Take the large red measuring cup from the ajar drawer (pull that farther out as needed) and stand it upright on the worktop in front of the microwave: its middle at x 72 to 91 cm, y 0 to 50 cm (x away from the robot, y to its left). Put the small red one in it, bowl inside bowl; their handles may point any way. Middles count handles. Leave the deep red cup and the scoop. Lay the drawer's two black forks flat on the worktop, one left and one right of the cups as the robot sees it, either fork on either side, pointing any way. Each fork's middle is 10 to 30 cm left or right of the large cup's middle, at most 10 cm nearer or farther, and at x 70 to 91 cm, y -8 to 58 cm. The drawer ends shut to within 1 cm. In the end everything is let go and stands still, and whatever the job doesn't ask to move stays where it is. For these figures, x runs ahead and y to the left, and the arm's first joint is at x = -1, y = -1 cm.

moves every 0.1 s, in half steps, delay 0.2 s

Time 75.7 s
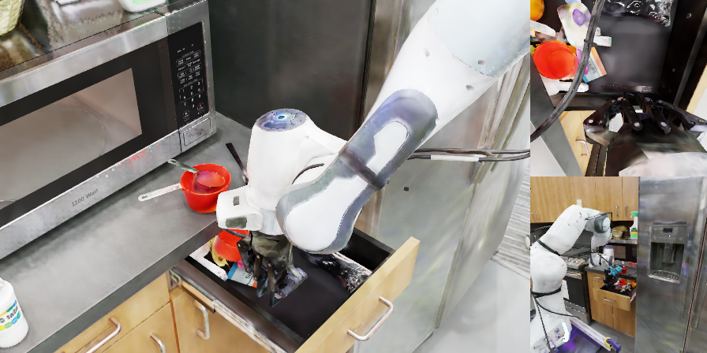C539 R505701414497600495574499432028e587557384

R476564506506502498500
R475558508
R479544509
R481540509
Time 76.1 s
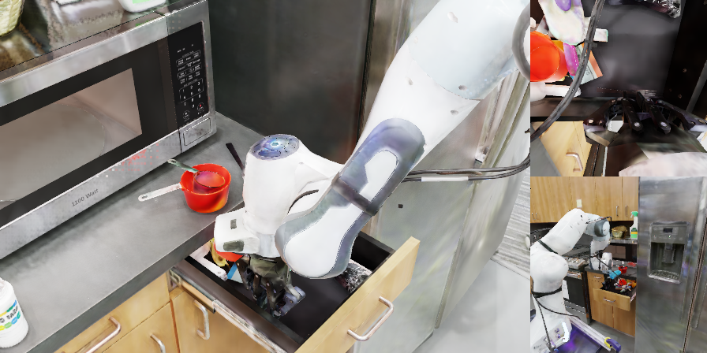C539 R505710412498600497574499433028e583562384

R485538509
R487538509
R488538507
R488536507
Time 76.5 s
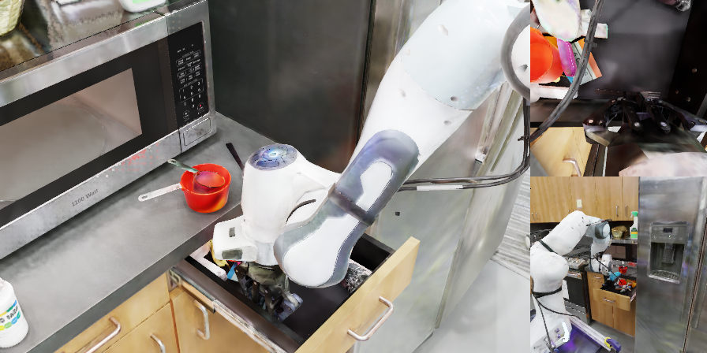C539 R505713412498600497574499433028e581565385

R488536507
R488536507
R488534507
R488532507
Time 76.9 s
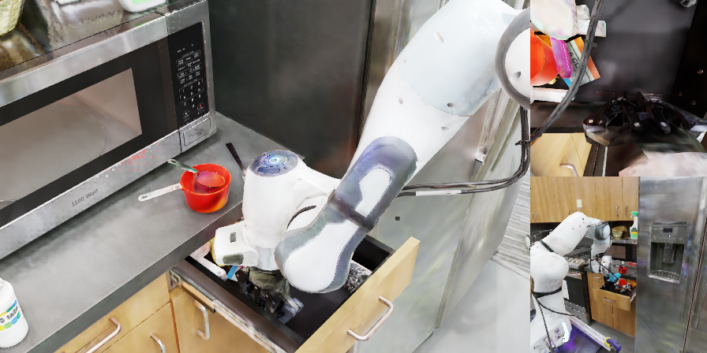C539 R505716412498600497574499433028e581566385

R488532507
R488532505
R488532505
R490532503
R494532504
R494532504
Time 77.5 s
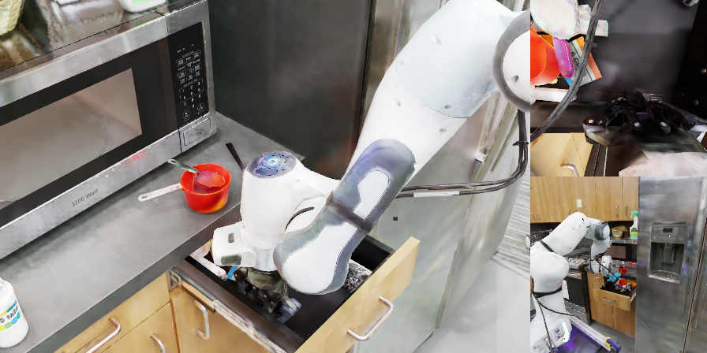C539 R504716412498600498574500433028e580567384

R494532504
R503532508506500494500
R513532515511498489500
R521532519513492487500
R529530522513486487500
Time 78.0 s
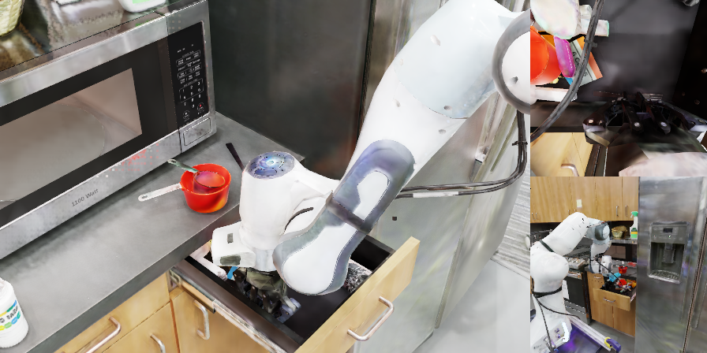C539 R504716413499600499574501433028e580567384

R535532522509480489500
R543532525507476490500
R548532527503470490500
R552532525501468492500
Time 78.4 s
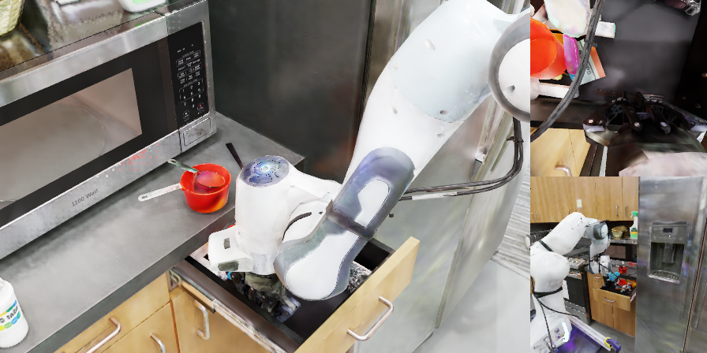C539 R504716414501600505578502438028e578567382

R555532522501466492500
R557532520498466494500
R557532516498466494500
R557532512496466494500
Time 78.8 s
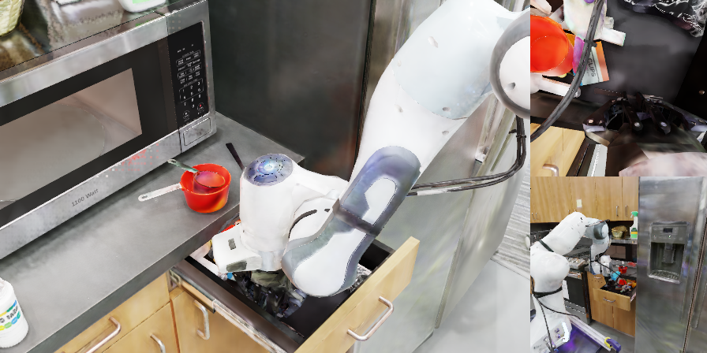C539 R506716417501600507586503450028e579566383

R558532510496466494500
R558532508496464494500
R558534506494464494500
R558534504494466494500
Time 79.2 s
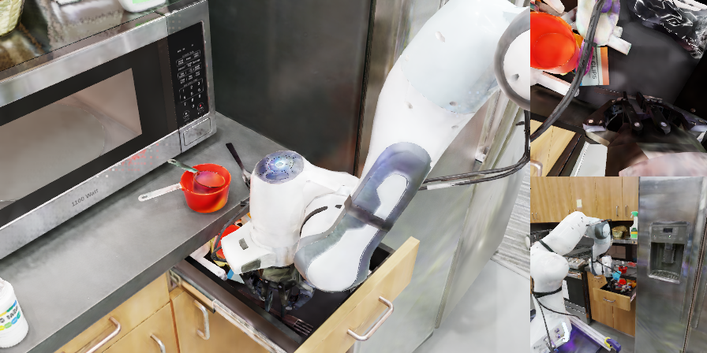C539 R509716421500600509593503464028e581566385

R552534499494476494500
R544532495494484494500
R536498494494490494500
R530462494494494494500
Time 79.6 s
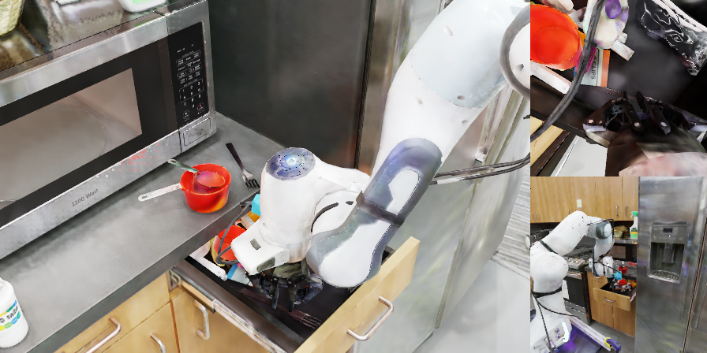C539 R512716423500600509597503477028e584565387

R524432496494496494500
R516404495494496496500
R510408493492530501500
R511424487486566505500
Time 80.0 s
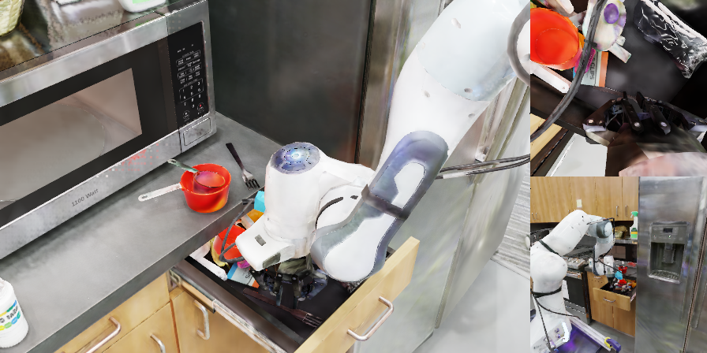C539 R514712423499600508598502479028e586563387

R515448481481598509500
R513466477479618513500
R510474477477628515500
R505478478479634519500
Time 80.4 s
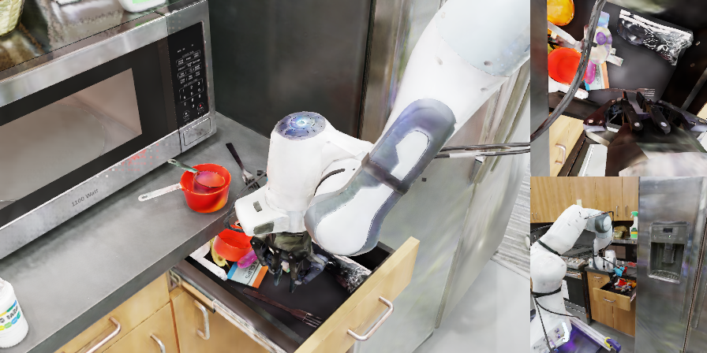C539 R513702424496600504586505449028e590556386

R505480482481636519506
R507484486483636519506
R507498488489636521500
R507514488495636522500
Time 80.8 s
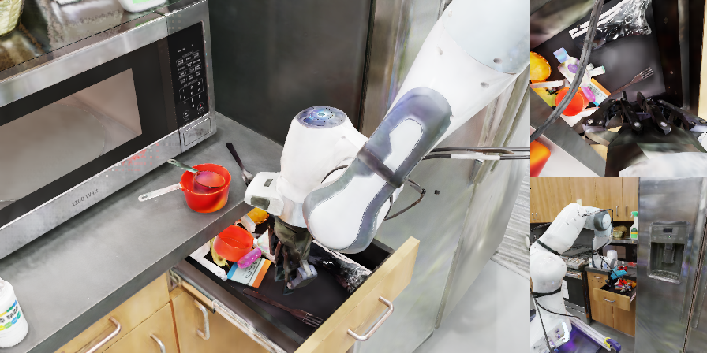C539 R512701422486599499534503406032e590554385

R507512486497596514500
R507506484498554506500
R504498492498526502500
R506494502500514500500
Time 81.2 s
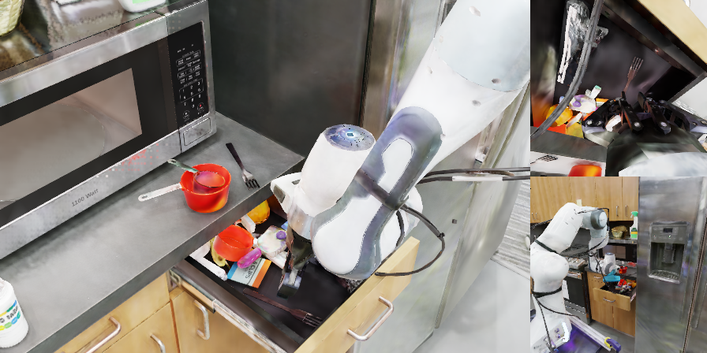C539 R512703421477597506476501403034e586553381

R508494504500508500500
R506494500
R502494494
R503494492
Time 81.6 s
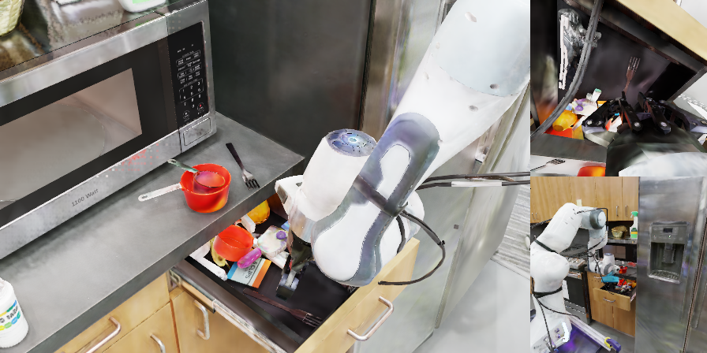C539 R512703421477597508469500405034e585553379

R502496494
R502496496
hold
hold
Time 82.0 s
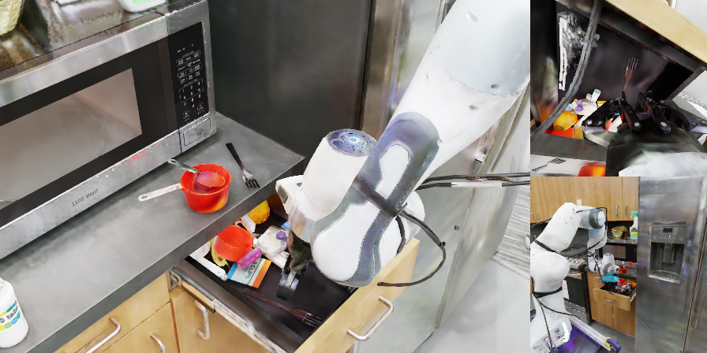C539 R512702421477597508468500405034e585553379

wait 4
R500524504500502500500
R500542506498504500500
R499554508
R496560508
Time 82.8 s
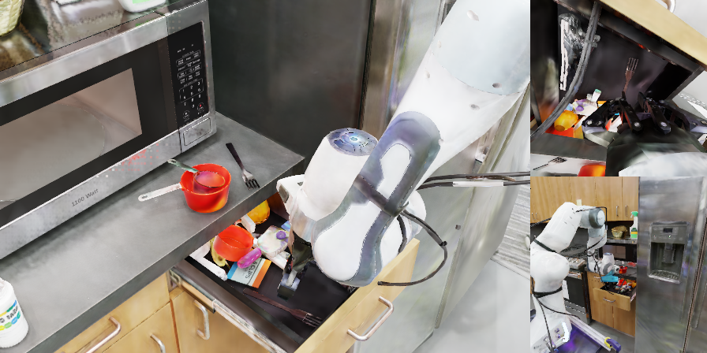C539 R513703421477597508467500405034e585553378

R489558511
R485552513
R483544513
R483540513
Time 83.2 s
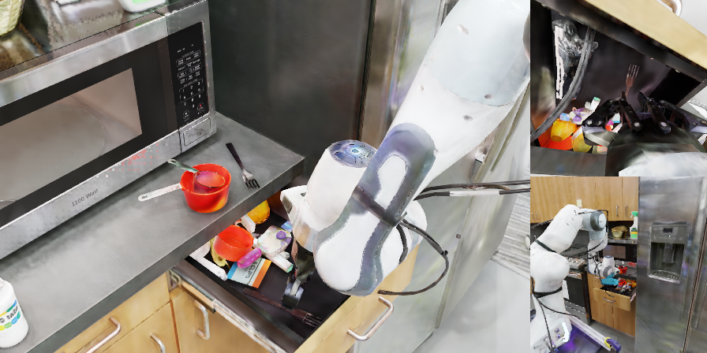C539 R515708420479597507466500406034e584556380

R483536513502502502500
R483532513
R483530511
R483528509
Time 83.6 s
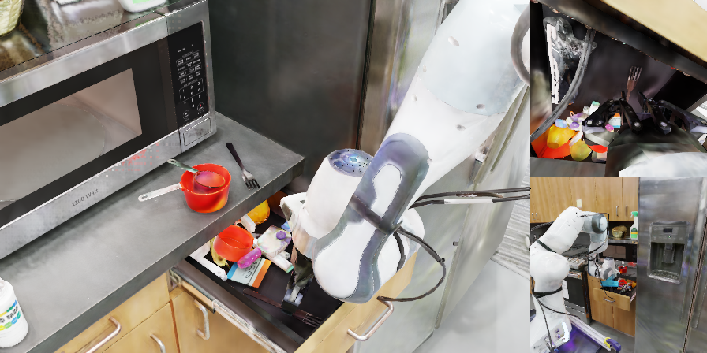C539 R515712420479597507466499406034e582559381

R483528509
R485524509
R485520509
R485518509
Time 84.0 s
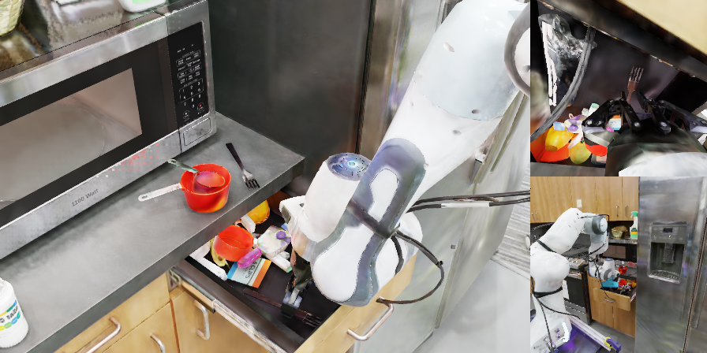C539 R515714421479597507466500406034e581560381

R485516509
R485516509
R488516507
R492512505
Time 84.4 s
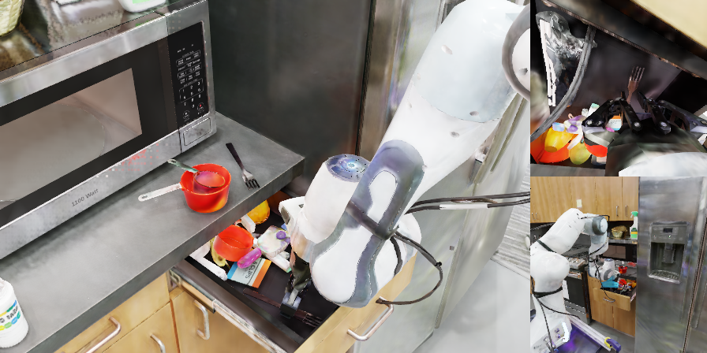C539 R514715421479597507466500406034e581561382

R496508504
hold
hold
R504502498
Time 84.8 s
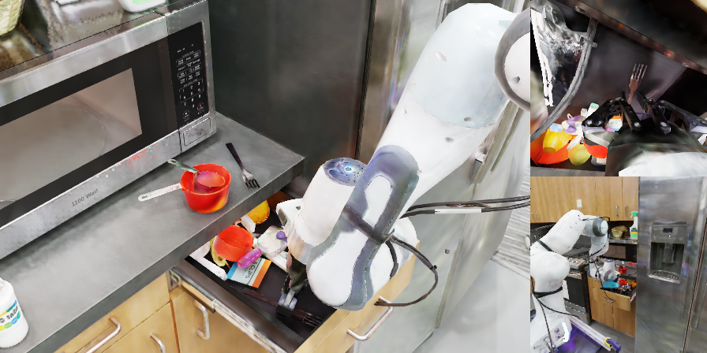C539 R513716422478597508465500406034e580563382

R504502498
R504502498
R504502498500500500465
R504502498500500500465
R504502496500500500469
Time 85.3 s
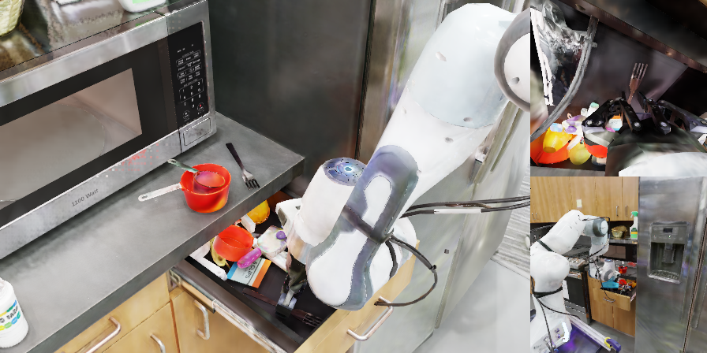C539 R512716422477597508465500406033e580563382

R506504498500500498479
R508504499498500498487
R508504499498500498489
R508504499498500498489
